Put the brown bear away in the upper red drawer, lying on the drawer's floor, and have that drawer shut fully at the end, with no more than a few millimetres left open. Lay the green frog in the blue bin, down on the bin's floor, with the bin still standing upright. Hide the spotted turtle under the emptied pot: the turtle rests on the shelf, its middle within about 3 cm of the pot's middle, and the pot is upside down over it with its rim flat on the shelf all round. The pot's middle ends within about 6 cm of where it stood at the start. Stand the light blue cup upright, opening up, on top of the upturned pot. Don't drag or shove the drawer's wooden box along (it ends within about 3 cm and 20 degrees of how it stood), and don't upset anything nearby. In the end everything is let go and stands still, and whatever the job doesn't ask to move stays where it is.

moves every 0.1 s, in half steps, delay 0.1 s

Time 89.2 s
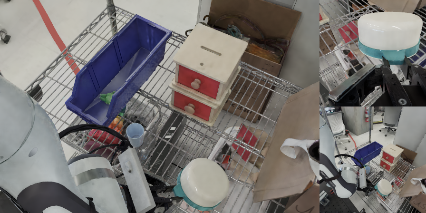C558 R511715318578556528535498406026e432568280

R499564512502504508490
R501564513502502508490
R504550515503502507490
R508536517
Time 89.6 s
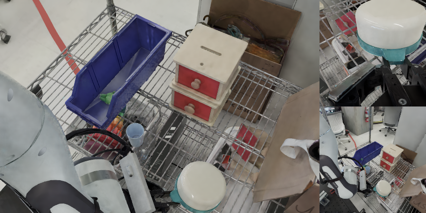C558 R509722317576560526534498406025e433572283

R506524519
R508516520
R506512519
R506512519
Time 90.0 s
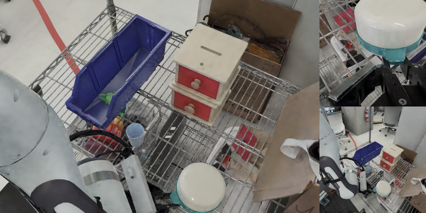C558 R509724316575561525533498406025e434574284

R506510516
R505508513
R502506508
R499502504
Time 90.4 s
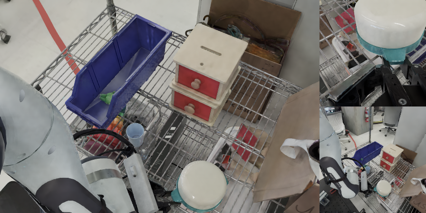C558 R510725318575561526533500406025e435575284

hold
hold
hold
R498502499500500500522
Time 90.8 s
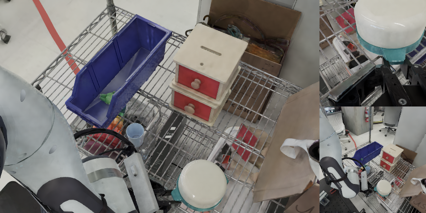C558 R510725319575561527533500406025e435576285

R498502499500500500522
R498502499500500500522
R499502497498500499514
R502500494498500499505
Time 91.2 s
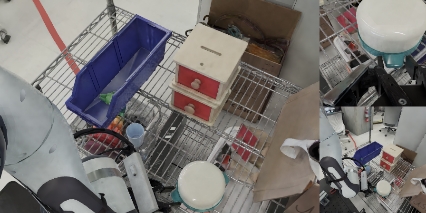C558 R509726319575561527534500406044e435576285

R504494498
R505490503
R505488503
R503488502
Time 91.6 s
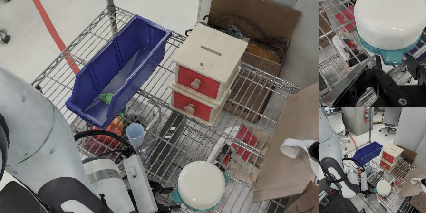C558 R509727318575561526534500406046e435577285

R504490501
R504490501
R503490499
R481478492
R459466486500502500500
R446446490498506518528
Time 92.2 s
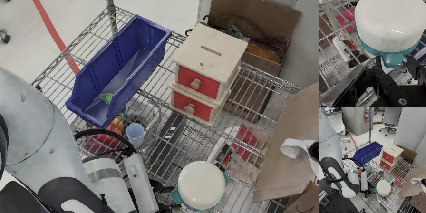C558 R509726319575561527533500406046e435575284

R441428494496512534528
R448406508495520557526
R461392515493526568517
R473410518496520555508
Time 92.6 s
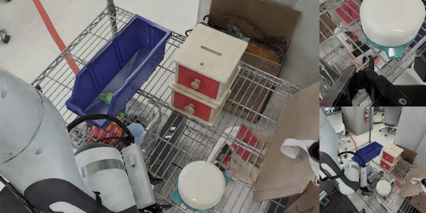C558 R503718319564574520526504404070e434567278

R473440522497514544500
R468470529496508534500
R469486532495506528500e509486480
R465492537495506525500e532480464
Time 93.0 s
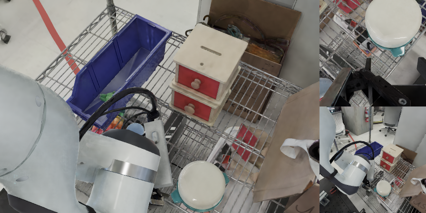C558 R501706324547587515515509402074e437559269

R465484534494506530500
R473482515494506527500
R467480538490508532500
R465488530489506526500
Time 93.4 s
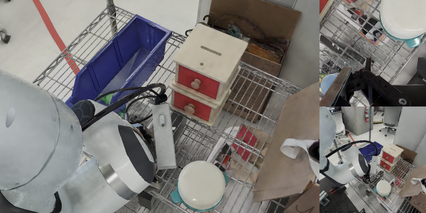C558 R498704333536592514509511401074e442557265

R441496571486510534500
R432502599484512538500
R427508625482514544500
R433516623485512543500
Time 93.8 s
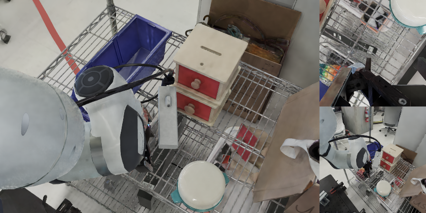C558 R493700343522597508500508400074e447557262

R440528612487512540500
R453536587489508534500
R461538568490506529500
R469534542491502520500
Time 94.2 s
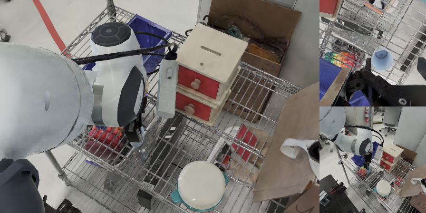C558 R486698358508600504493504400074e451562266

R471530524491500516500
R473526511494498513500e523526513
R473522504494498513500e519520508
R474520499495498511500
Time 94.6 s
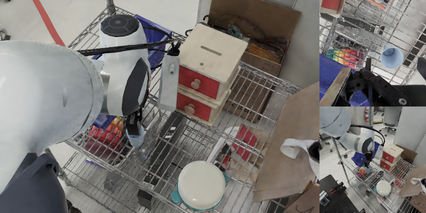C558 R486700362505600503491503400074e454566269

R478520497494498508500
R478518500495498507500
R484514501497498505500
R491508503
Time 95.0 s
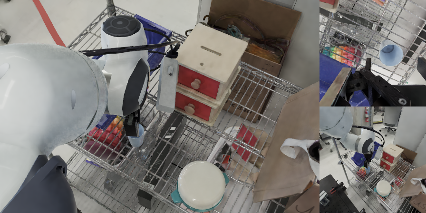C558 R483702362501600501492501400074e455567269

R497502501
hold
R501496498
R501496498
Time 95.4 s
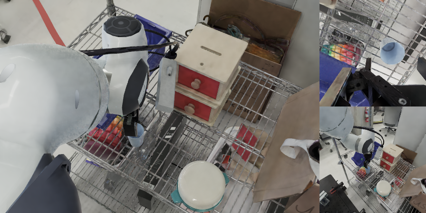C558 R483703362500600500492500400074e456568270

R499496497
R499498497
R499498497
R499498497
R499498497
R499498497
R499522494
R498546492
R498570492
R501586496
R503584502
R506576509
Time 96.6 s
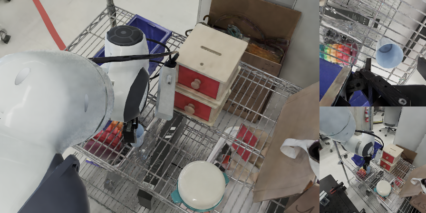C558 R481710360498600498492498400074e457571272

R508552513505498493500
R510532517505498493500
R513516521505498493500
R513510521506498492500
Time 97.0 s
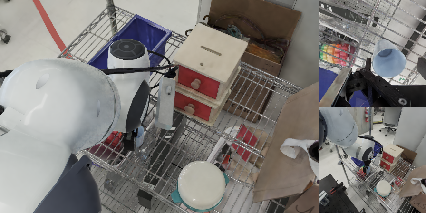C558 R481716359496600498491498400074e459575274

R512510518506498492500
R510512514505498493500
R507512512502500494500
R506510509
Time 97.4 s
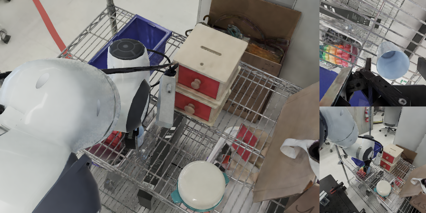C558 R482716360498600499492499400074e459575274

R503506507
R502502504
hold
hold
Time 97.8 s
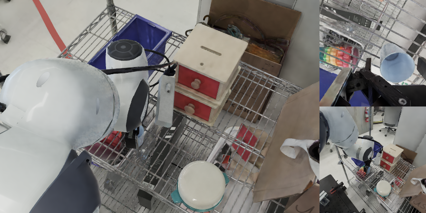C558 R482718361500600500492500400074e458576275

hold
hold
hold
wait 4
R499498497500498500460
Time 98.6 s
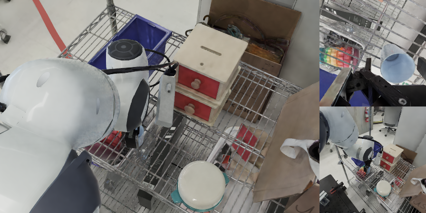C558 R483718362500600500492500400074e458577275

R499498497500498500460
R499498497500498500460
R499498497500500500460
R499498497500500500460
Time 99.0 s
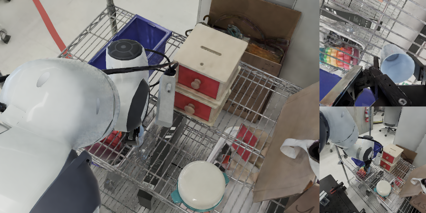C558 R483718362500600500492500400051e458576275

R499498497500500500460
R499498497500500500460
R499498497500500500460
hold
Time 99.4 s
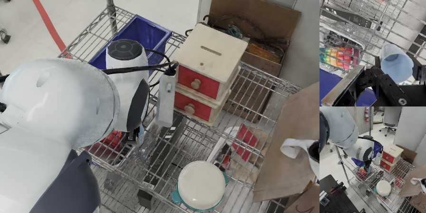C558 R483718362500600500492500400049e458576275

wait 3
R499472497
R499444497
R501408496
R498380492
R511384474
R524396458e498436436
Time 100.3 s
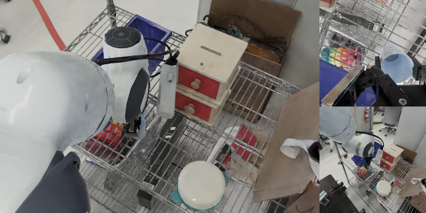C558 R484707363503600501492501400049e457571271

R553434430497500508490e515452435
R577464409497498508490
R602488390497498508490
R611496384497498508490
